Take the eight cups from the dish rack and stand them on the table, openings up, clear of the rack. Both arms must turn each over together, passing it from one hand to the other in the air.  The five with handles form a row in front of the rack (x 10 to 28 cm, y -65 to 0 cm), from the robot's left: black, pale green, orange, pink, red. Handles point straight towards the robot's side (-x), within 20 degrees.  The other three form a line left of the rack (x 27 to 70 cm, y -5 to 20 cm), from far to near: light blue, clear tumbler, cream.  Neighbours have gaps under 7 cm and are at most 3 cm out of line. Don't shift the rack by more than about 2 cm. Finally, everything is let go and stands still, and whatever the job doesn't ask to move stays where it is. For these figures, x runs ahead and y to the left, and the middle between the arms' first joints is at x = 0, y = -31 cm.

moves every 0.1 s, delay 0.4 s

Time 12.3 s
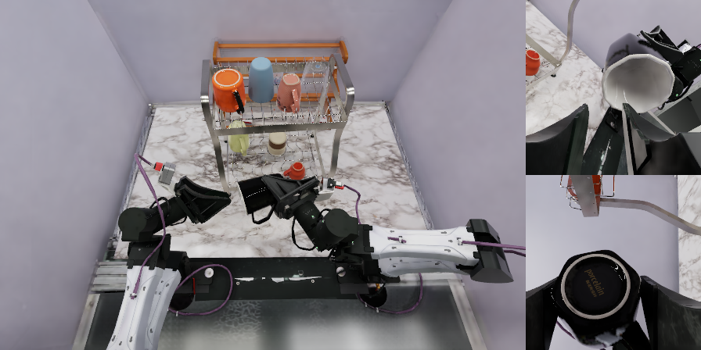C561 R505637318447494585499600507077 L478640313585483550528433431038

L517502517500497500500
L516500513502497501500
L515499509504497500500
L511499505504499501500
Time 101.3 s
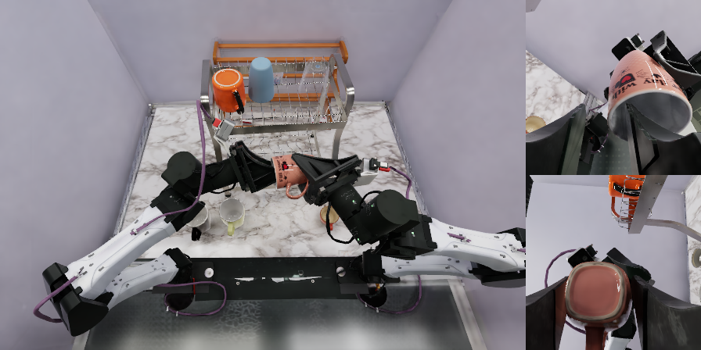C561 R520611317451495587502600507061 L512616320593481532510430430043

hold
hold
L500502500
L500502500
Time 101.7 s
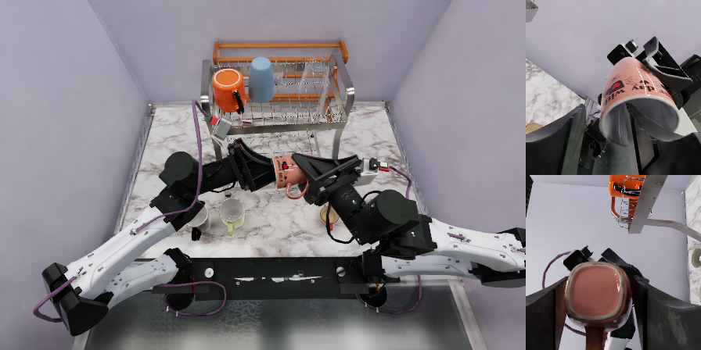C561 R520611317451495587502600507061 L512614320592478532509431428043

L500502500
L500502500
L500502500
L500502500
L500502500
L500502500
L500502500
L500502500
L500502500
L500502500
L500502500499501501465
L500502500499501501465
L500502500499500501475
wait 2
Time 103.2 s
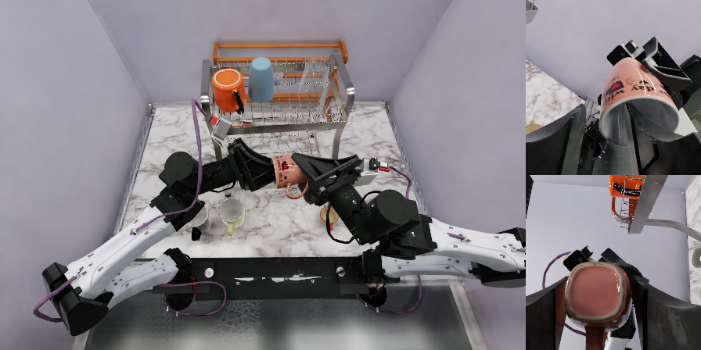C561 R521611317451495587502600507061 L512614320592478532509431428033

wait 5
R498514501500501494527 L496488499504499496492
R496526502499501488527 L493474499508497492492
R497528503499502488526 L493474499508498492492
R498530503499503487500 L493472497508498492492
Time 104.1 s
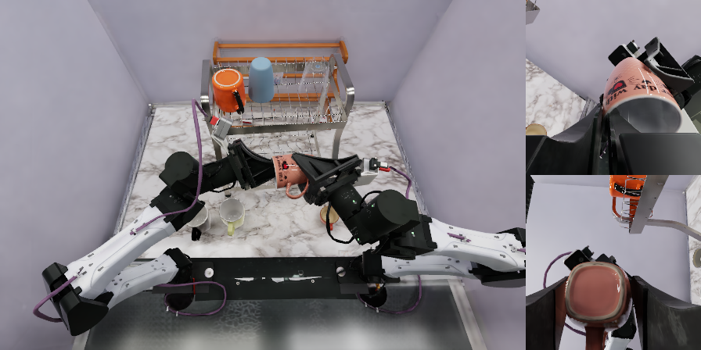C561 R521611317451495587501600507061 L512614320592479533510431428009

R505532498500506485500 L494473497508498493493
R511535493500508483500 L494474497508498494493
R522531480502508479500 L496481499507498498493
R534526472504509477500 L497486501507498502493
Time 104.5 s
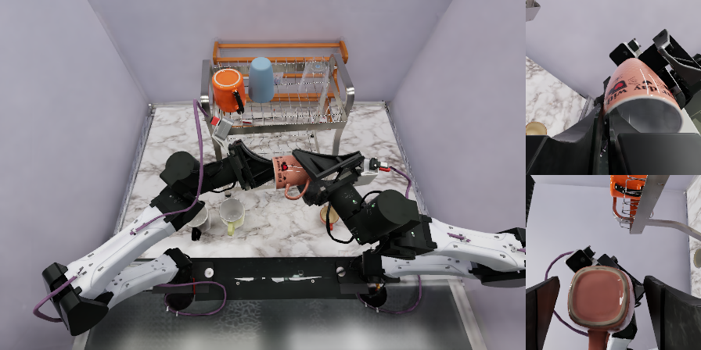C561 R521611317452494587501600507087 L512615320592480533510431429008

R538522472508507468500 L500501504506497511493
R539522478511506459500 L503514507505497520493
R528517497513507453500 L506526510504497527493
R520509510515507453500 L509534511504497532493
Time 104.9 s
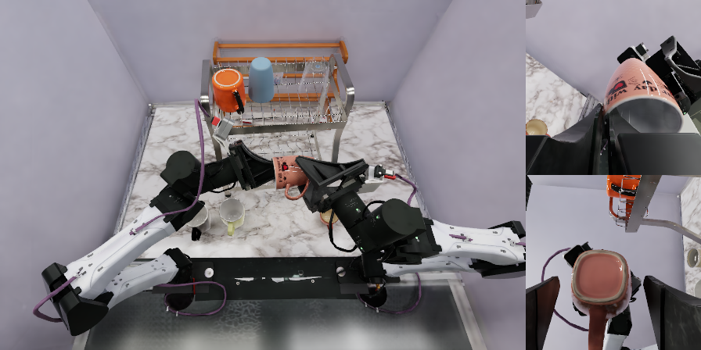C561 R524611310453496588505600508087 L512616320593483533512430430008

R510512523515509450500 L511540509504499534493
R503517530513510448500 L511542508504500535493
R501514538509511447500 L510543509504500535493
R499512541505509448500 L510543510504500535493
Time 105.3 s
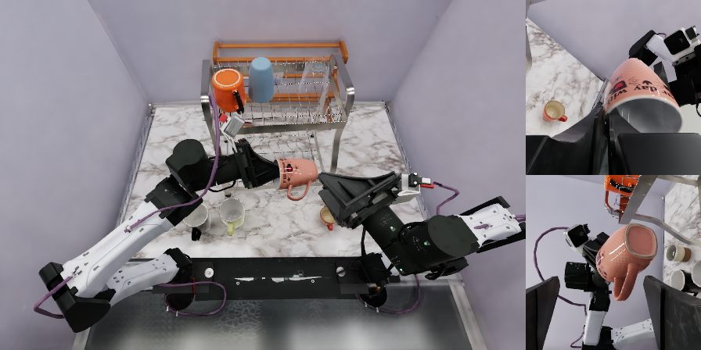C561 R535606304453500588523597512087 L514623322594506535530434431008

R500512545501509448500 L510543510504501536493
R501512548498509449500 L510542510503502536493
R501514551496508449500 L510543512503503536493
R502516554494508450500 L509544512502503536493
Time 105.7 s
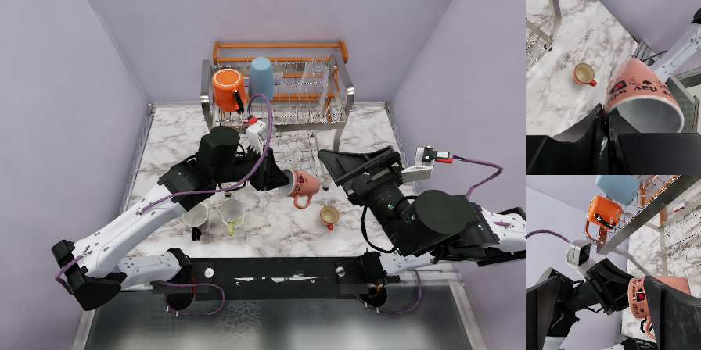C561 R537601317470506595556582513087 L518638324585542532551446433008

R504516556494508453500 L509545513502503534493
R503516558494509456500 L508545513501504533493
R501521559493509460500 L508543515501503529493
R500523561493510464500 L508542517501503527493
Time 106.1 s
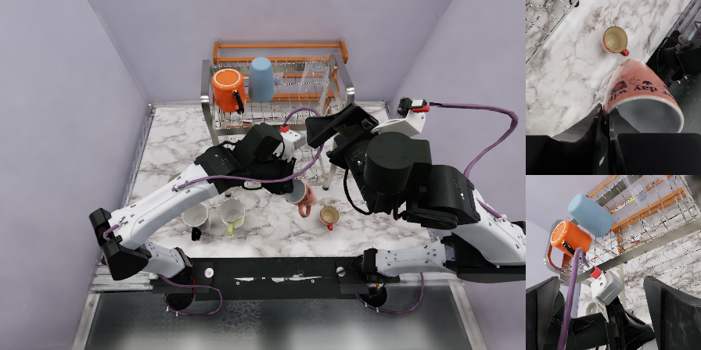C561 R535597335489514598582557501087 L523654325563573526566467433008

R499533562492510467500 L510547517501503522493
R499540562492509470500 L512552517501503518493
R499544555492507476500 L510549511501503510493
R500542549493505482500 L509541507502502505493
